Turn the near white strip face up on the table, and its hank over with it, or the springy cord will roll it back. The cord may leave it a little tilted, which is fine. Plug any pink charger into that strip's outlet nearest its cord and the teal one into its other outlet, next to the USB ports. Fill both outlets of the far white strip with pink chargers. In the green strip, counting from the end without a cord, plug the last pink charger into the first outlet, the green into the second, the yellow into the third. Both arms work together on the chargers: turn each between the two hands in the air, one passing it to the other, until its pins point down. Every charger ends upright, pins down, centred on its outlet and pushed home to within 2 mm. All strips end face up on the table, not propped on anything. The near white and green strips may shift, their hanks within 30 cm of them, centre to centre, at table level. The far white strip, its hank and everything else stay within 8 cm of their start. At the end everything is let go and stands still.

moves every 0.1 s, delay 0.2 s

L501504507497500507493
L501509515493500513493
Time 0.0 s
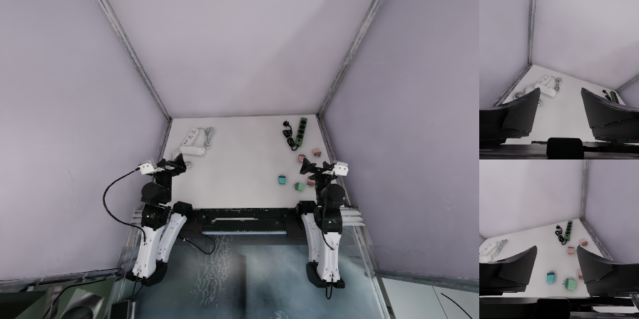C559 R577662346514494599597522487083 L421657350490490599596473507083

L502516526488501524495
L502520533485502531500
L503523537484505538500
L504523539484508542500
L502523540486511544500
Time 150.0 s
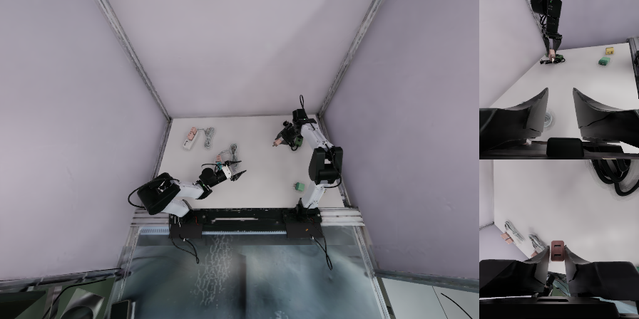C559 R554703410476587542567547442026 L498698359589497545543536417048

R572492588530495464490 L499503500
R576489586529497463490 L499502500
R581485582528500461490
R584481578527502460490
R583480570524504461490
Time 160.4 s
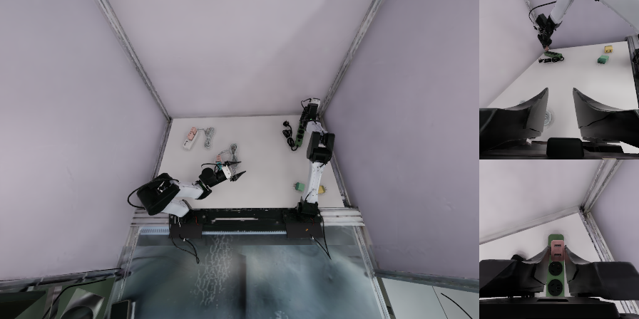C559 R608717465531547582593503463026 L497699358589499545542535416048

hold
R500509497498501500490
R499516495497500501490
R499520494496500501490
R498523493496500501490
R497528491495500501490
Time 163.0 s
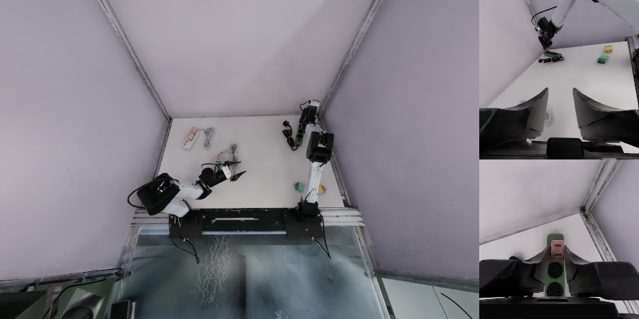C559 R608720466532543585593504463026 L497699358589499545542535416048

R491582461475500505490
R491584460475500505490
R491586459474500505490
R490588458473499505490
R490590457472499506490
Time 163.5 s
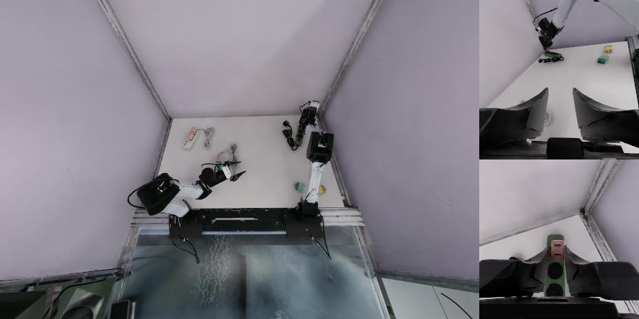C559 R608720466532540586593504464026 L497699358589499545542535416048

R500500500500500500490
hold
R500502499
R499504498
R499501498
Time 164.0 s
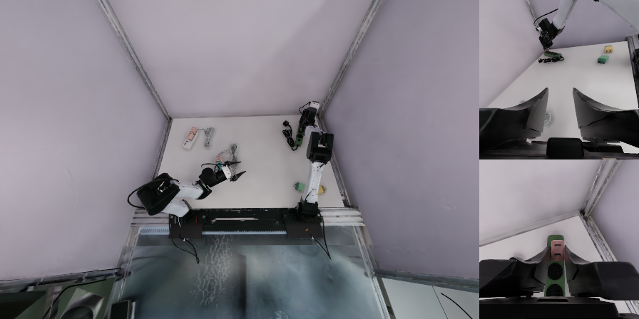C559 R608720466532538587593505464026 L497699358589499545542535416048

R499497498
R499491498498500501534
R499485498498500501534
R499472497499500500529
R499454500
R499434499505500500500
R499416499507501501500
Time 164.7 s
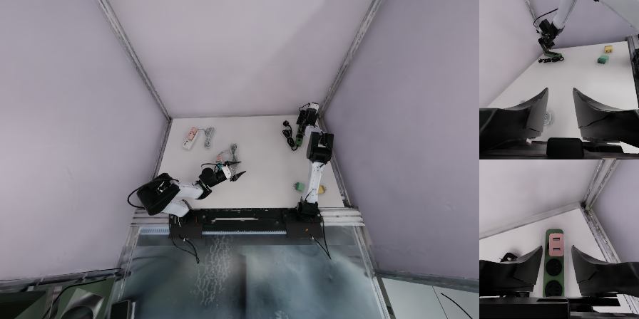C559 R608724463531545584593503463059 L497699358589499545542535416048

R500414482505505508500
R502421466503509515500
R501444441498515524500
R502470421492520530500
R499493409487523534500
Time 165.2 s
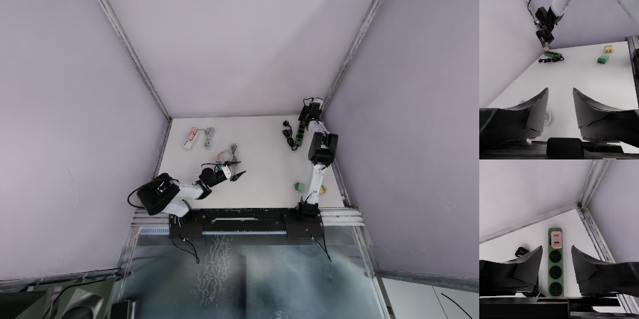C559 R607709457531550581591508460059 L497699358589499545542535416048

R494502407486525535500
R488503408487527533500
R484500409488528532500
R481497410489529529500
R480497411489530528500
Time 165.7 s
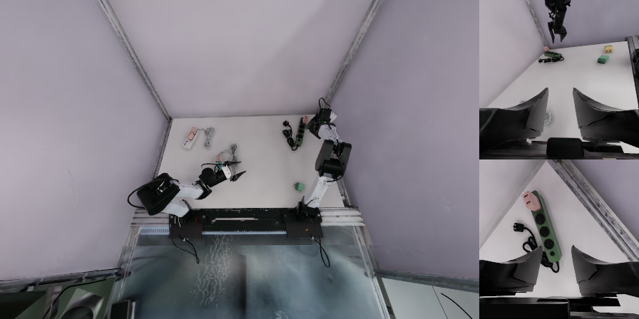C559 R608709425528575560569528433059 L497699358589499545542535416048

R478500410488532526500
R476503410487533525500
R474506410486534524500
R472507410485534523500
R470508410484535521500
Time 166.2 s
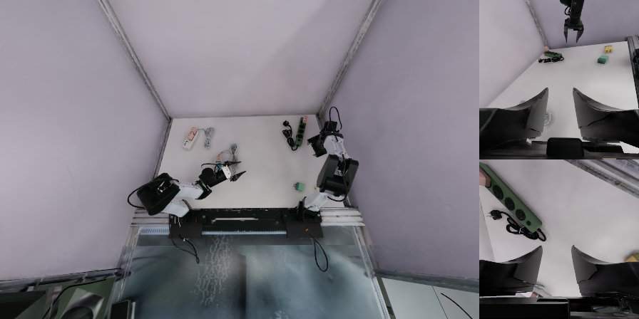C559 R602711392520591537532530410059 L497699358589499545542535416048

R468510410483536520500
R467511414482535518500
R467511418482534517500
R470509430483530514500
R473508439485527512500
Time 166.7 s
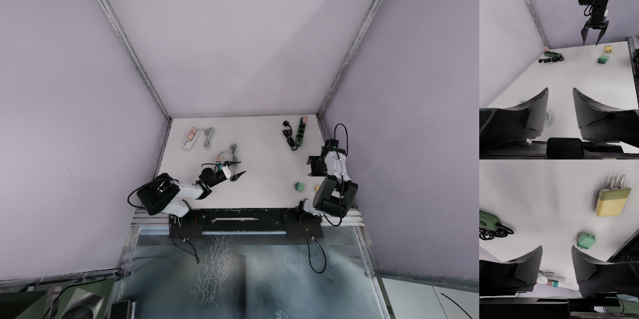C559 R593716360508599514488514402059 L497699358589499545542535416048

R481504459489519508500
R488502475492513505500
R494499487495507503500
R496499491497505502500
R496499492497503502500
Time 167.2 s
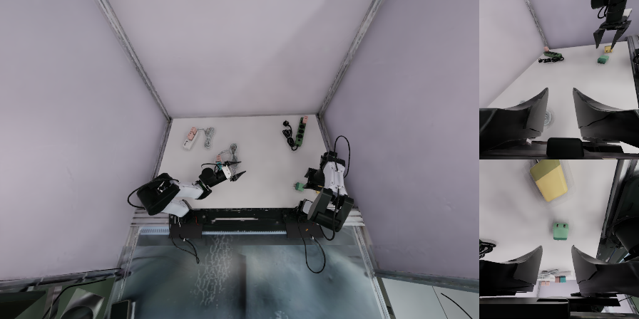C559 R587719344500600501465500407059 L497699358589499545542535416048

R496499492497503502500
R497499493497502501500
R498499495
R499499497
hold
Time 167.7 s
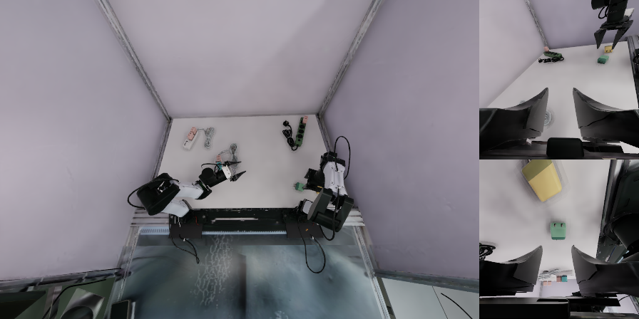C559 R586719343498600498462498408059 L497699358589499545542535416048

hold
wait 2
R501507501
R501514501501500500500
R501524502
R502528505
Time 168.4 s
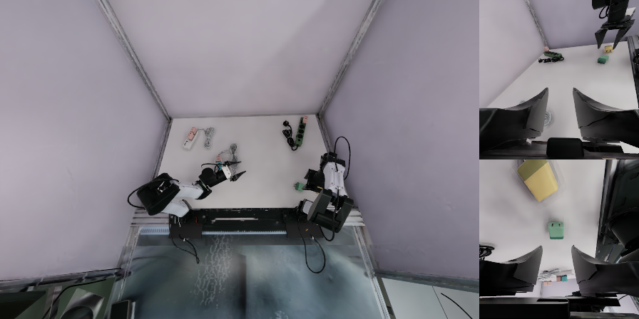C559 R586720341497600497461496408059 L497699358589499545542535416048

R503527509504501498500
R504523511505501498500
R504519512505500498500
R504515512504500498500
R504514511503500499500
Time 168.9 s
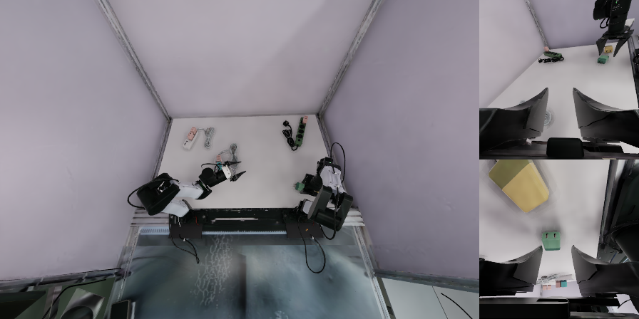C559 R585729340497600495460495408059 L497699358589499545542535416048

R503512509503500499500
R502512507
R502511506
R502511506
R502508506
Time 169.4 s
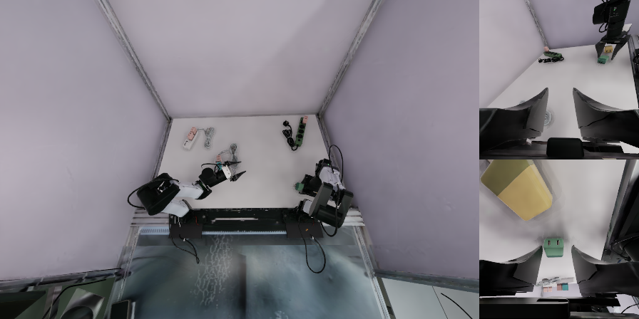C559 R585733341497600497460496409059 L497699358589499545542535416048

R502505506
R502503507
R501502506
R501502505
R501502505
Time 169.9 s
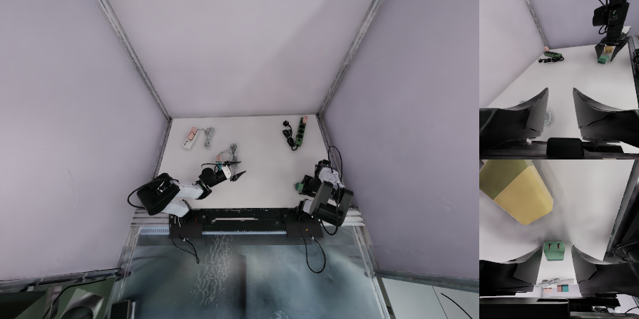C559 R585735341497600497460497409059 L497699358589499545542535416048

R501502504
R500501503
hold
hold
hold
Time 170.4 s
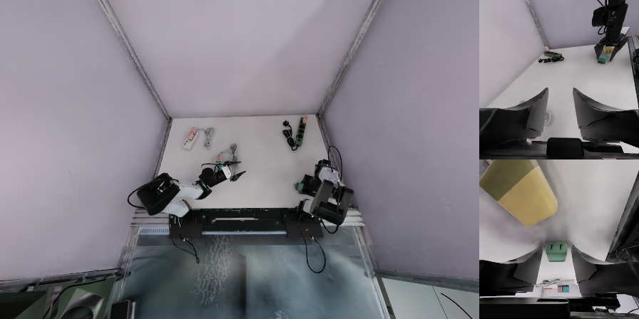C559 R586736342498600498460498409059 L497699358589499545542535416048

hold
R499500499500500500468 L509499500495498497514
R499500499500500500468 L518499500490495494514
R500500499500500500477 L534499496480491487510
R500500499500500500487 L548496494473486482500
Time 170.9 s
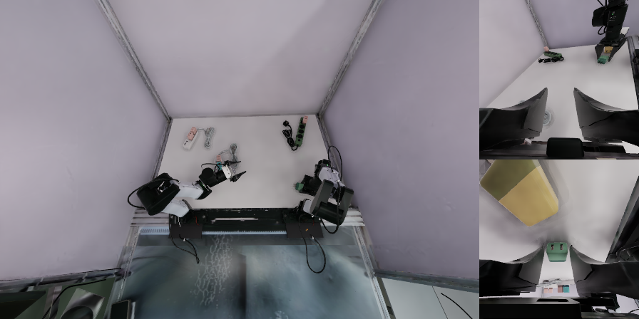C559 R586736342498600499460498409045 L498700358589499545543534416056

R500500500500500500487 L553493489468481476500
R500500500500500500487 L552492486464476472500
R500492499 L544495480464474470500
R500485500 L538498475464472469500
R500470500 L526499477469474472500
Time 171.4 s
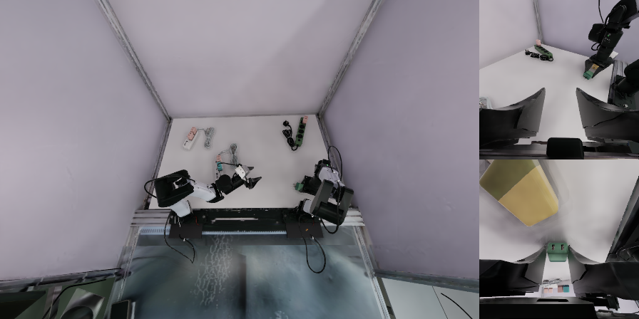C559 R586736342498600499460498409041 L518701348584500555555499416061

R501456502 L517498481474477475500
R497450508504496501490 L505497494483482482500
R492452509506493503490 L499497502490487488500
R478466515513484506490 L497497506495491493500
R469475523519476508490 L500497503497495496500
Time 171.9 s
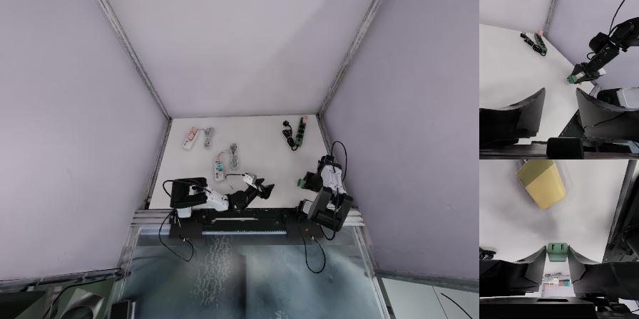C559 R587725345499600503460503408041 L531702336570500571565460436061

R461479530526469509490 L502498501498497498500
R459480535531466510490 L503499499
R458479535534464509490 L503500499
R457477534536463508490 L502502500
R456472531538462507490 L502504499
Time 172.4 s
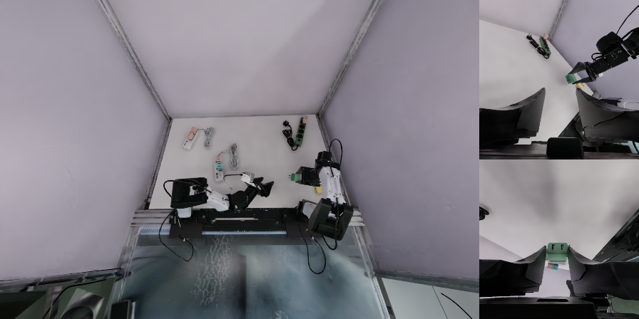C559 R574716352486596523485521403041 L530700338565499576567455441061

R455469528540461507490 L501503498
R455466522540461507490 L501503498
R455464518541461506490 L501502498
R457463512540462506490 L501502499
R460463508540464505490
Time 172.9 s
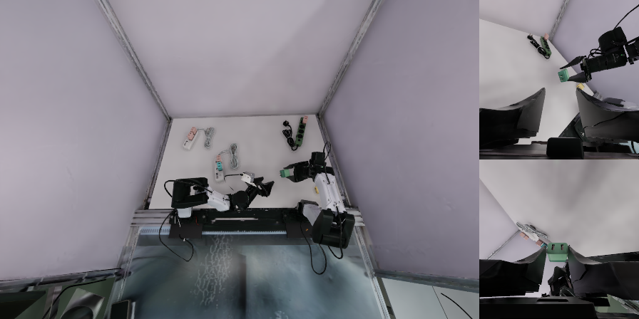C559 R558709358462580546520556419041 L530700338565499576568455442061

R466466505536469504490
R472469503532473504490
R481475505524481503490
R489481506518488502490
R494486506513492501490
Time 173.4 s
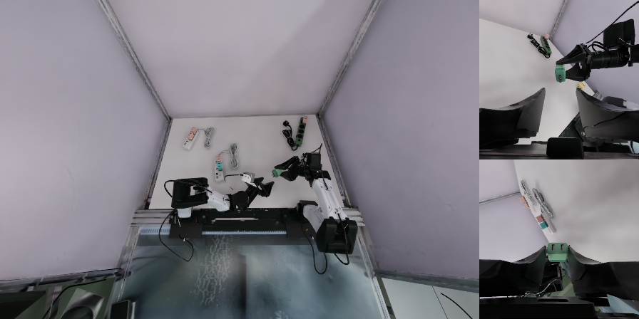C559 R545701357440560552539579453041 L530701338565500576568455442061

R496488505510494501490
R497489505509495500490
R497489505509496500490
R498490505508497500490
R498492504506498500490
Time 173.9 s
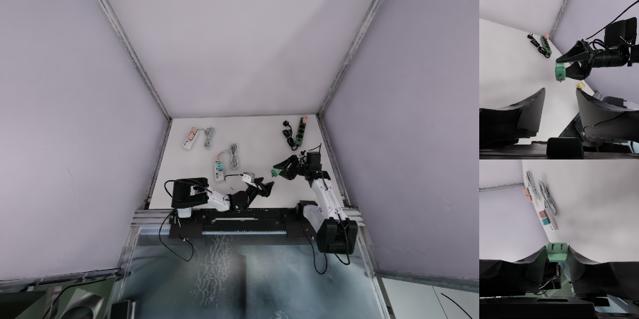C559 R543699357436556553541583462041 L530701338565500576568455442061

R499494503504499500490
R500496501
R500498501
hold
hold
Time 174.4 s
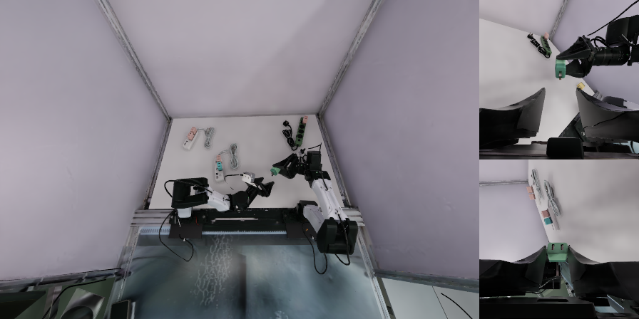C559 R542697358434552554541585468041 L530701338565500576568455442061

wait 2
L503499503
L506498506
L511498512500501500500
L514499515
L514501519
L513502519
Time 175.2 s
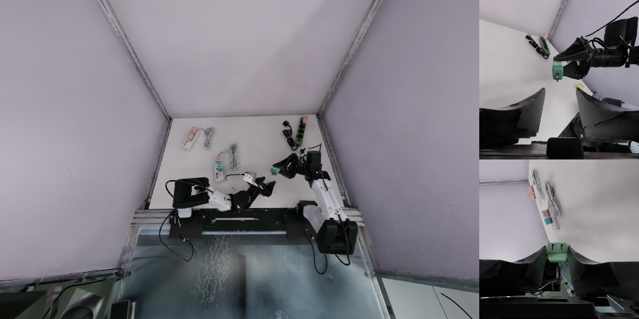C559 R542697358434552555541585468041 L533700338565499576567454442061

L510503514
L509503511
L507503509
L507503509
L506502509
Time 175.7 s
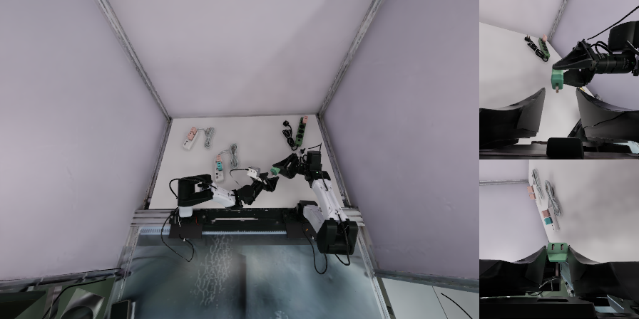C559 R542697358434552555541585468041 L537699344565499576567455442061

L506502510
L506501511
L504502509
L502502506
L500503504
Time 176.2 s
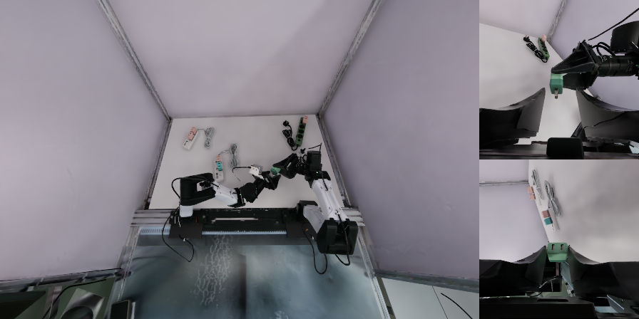C559 R542697358435552555541585468041 L540699347565499576567455441061

L500502503
L500502503
L500502503
L500501503
L500501502
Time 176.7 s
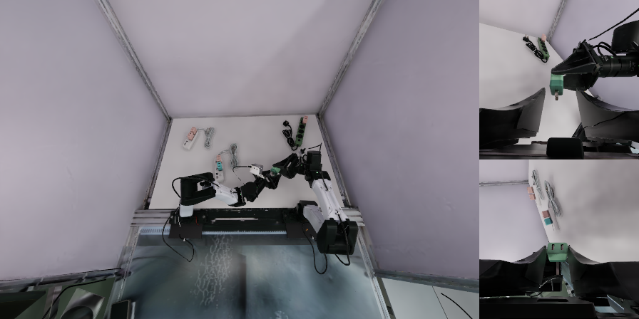C559 R542697358435552555541585468041 L540700347566500575567455441061

hold
hold
hold
L500500500501500499460
L500500500501500499460
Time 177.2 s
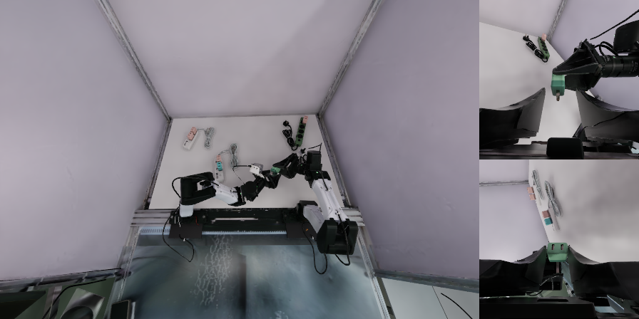C559 R542697358435552555541585468041 L540700348566500575567455441061

L500499500501500499460
L501496498501502498485
L501495498501501499485
L501496498501501499485
R499500499499499501523 L501496497
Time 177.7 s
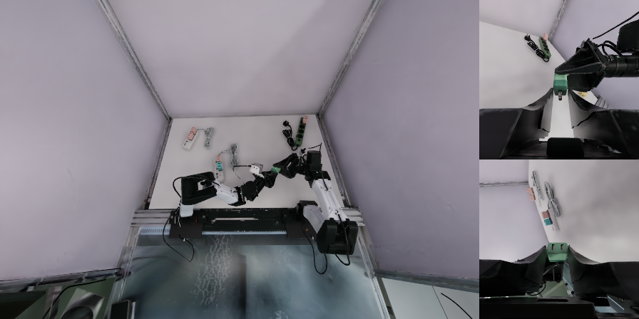C559 R543697358435553555542585468041 L540701348565501576568455442026

R499500499500499501523 L501496498
R499500499500499501520 L500496498
R500499499 L499498499
L498499500
L498499501
